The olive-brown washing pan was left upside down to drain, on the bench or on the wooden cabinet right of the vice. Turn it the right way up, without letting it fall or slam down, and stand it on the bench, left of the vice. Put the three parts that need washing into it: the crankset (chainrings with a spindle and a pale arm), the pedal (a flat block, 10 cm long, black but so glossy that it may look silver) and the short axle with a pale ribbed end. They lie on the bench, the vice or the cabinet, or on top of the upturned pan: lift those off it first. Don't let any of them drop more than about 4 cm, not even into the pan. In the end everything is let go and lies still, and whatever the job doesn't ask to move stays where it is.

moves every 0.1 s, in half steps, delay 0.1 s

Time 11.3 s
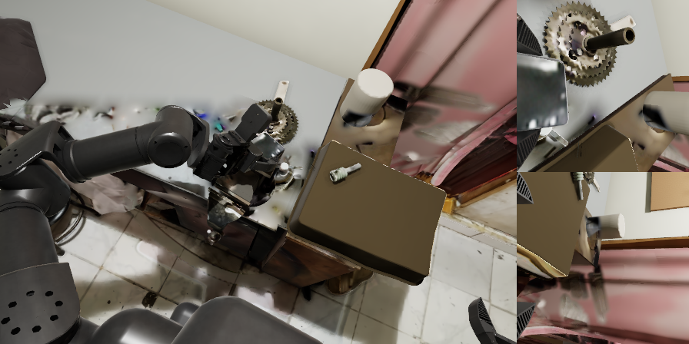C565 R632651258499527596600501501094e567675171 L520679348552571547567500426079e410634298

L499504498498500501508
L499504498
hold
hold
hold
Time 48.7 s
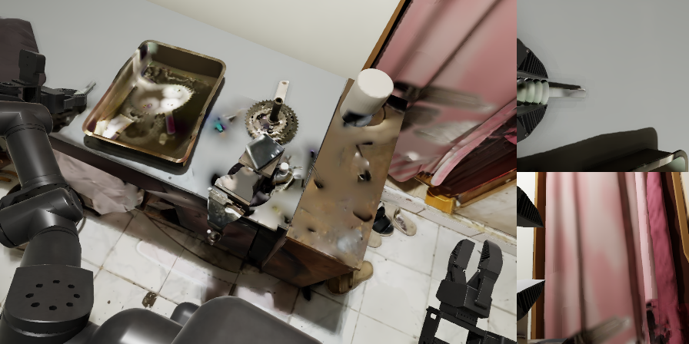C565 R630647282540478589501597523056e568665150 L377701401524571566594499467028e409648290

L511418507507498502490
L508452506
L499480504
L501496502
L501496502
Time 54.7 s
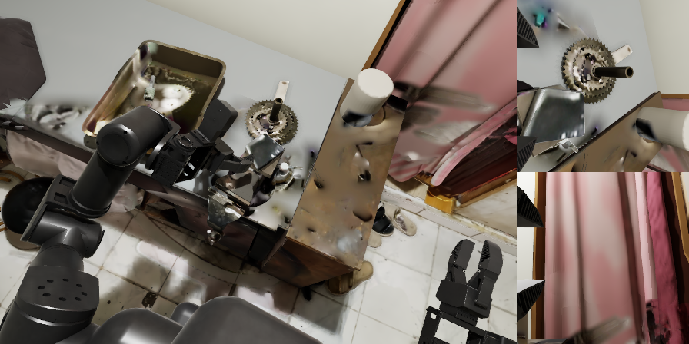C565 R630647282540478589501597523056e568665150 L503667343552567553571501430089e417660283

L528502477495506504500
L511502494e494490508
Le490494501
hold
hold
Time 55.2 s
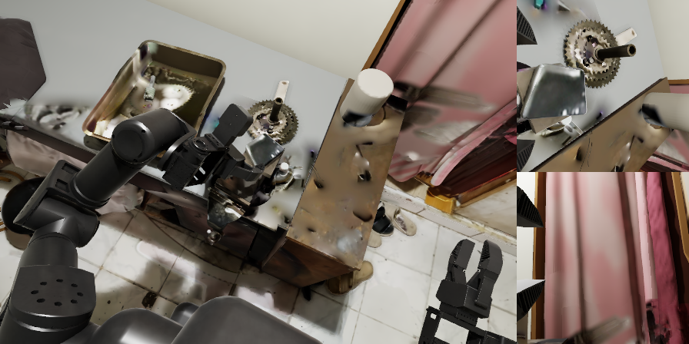C565 R630647282540478589501597523056e568665150 L509667338552571548568500426094e416655288

hold
L518520515
L534540530500502500500
L542550534e521504505
L540550535e506492511
L529542528
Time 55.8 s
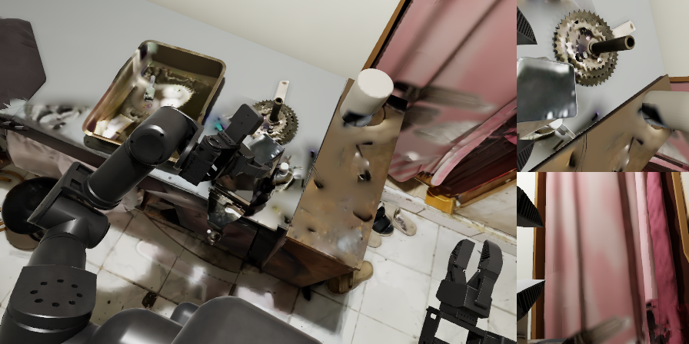C565 R630647282540478589501597523056e568665150 L516674344553570548567500426094e420656288

L523536517
L514520510500502500460
L506510504500502500460e486484509
L501502504500500500460e484482510
L499502503500500500460
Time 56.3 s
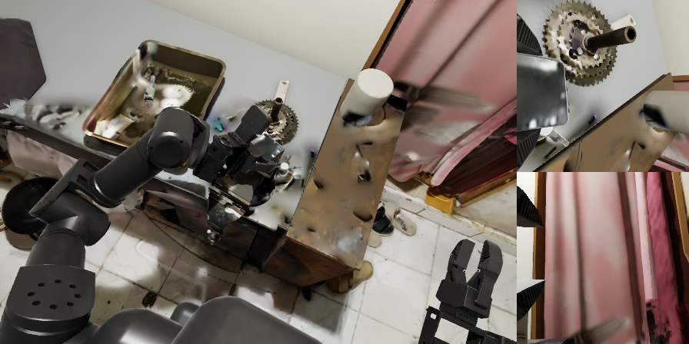C565 R630647282540478589501597523056e568665150 L520680348553570547566500425076e421655290

L500474500500500500460
L498446501500500500460
L495424515503498497460
L487418528506496494490
L491450522504498494490e483466519
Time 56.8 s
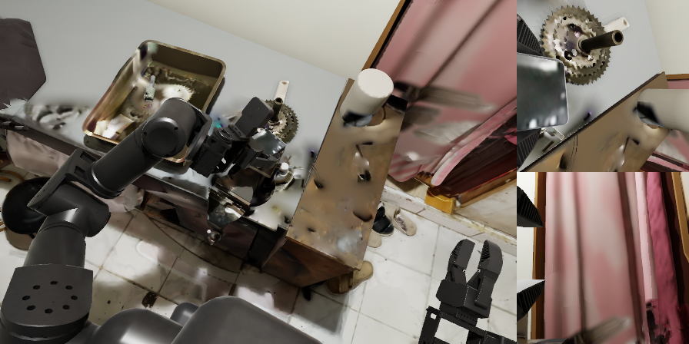C565 R630647282540478589501597523056e568665150 L520673347553571547566500425075e422651293

L495478515e484476510
L497498503
hold
hold
hold
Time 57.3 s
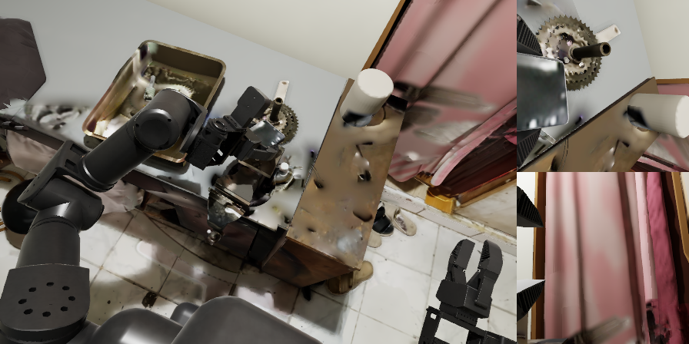C565 R630647282540478589501597523056e568665150 L519667350554569548567500425075e419647295

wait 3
L480498526507498495490
L459498551513498489490
L427500581519496483490
L417506595520496480490
L405510602516494486490
L404512605509496490490
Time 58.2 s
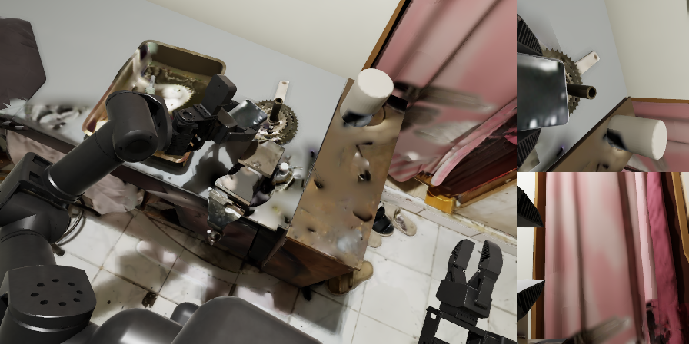C565 R630647282540478589501597523056e568665150 L506666367562554557567502426075e404646288

L399508615505494496490
L398504617500492500490
L401508614494494506490
L402520613491494510490e531478540
L406534610484494514490e554474555
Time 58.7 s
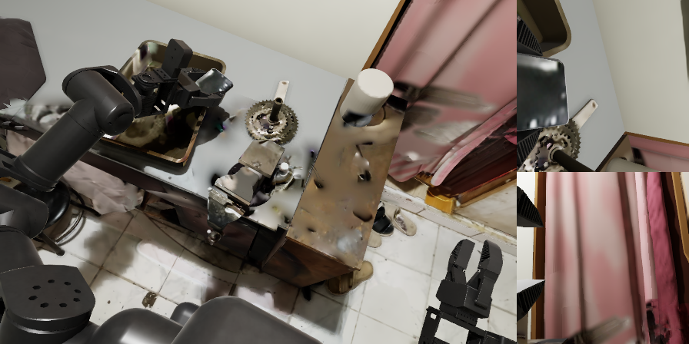C565 R630647282540478589501597523056e568665150 L482669394561553559569502427075e400639289

L414546603476494517490
L427572588479494518490
L441594572482496515490
L469612537486498509490
L486606514495496504490
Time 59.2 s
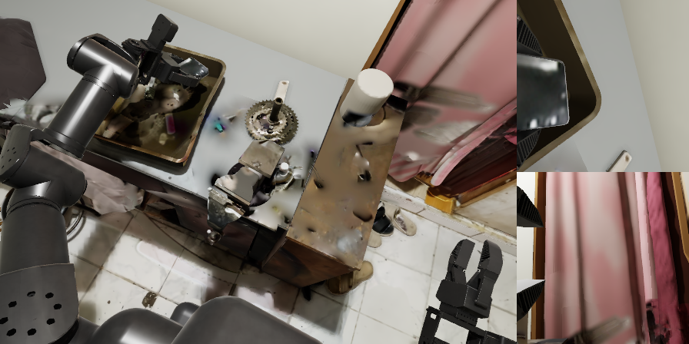C565 R630647282540478589501597523056e568665150 L464686415551569551570501428075e416633302

L494582500
L494568494
L497544497
L499538498
L499526498498500501515
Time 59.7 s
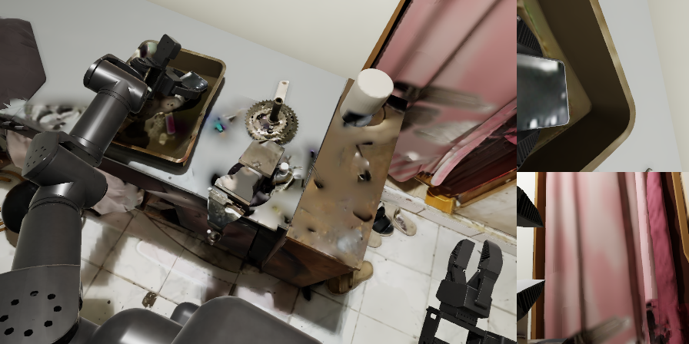C565 R630647282540478589501597523056e568665150 L463701417550570551571501429075e424636303

L499516498498500501515
L500504500500500500513
L499508496498500501507
L497508497
L497508497
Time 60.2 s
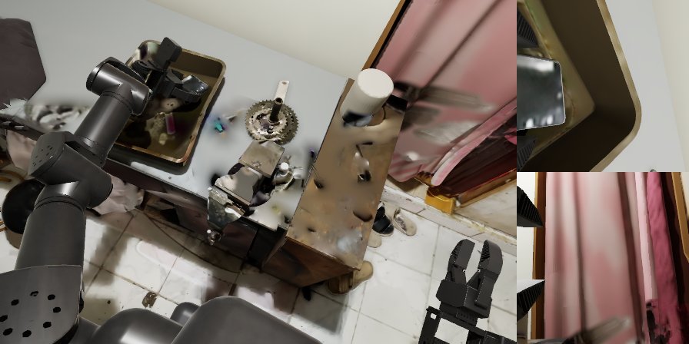C565 R630647282540478589501597523056e568665150 L463704417550570550570500429089e426636304

L499508498
L499508496
L499506498
hold
hold
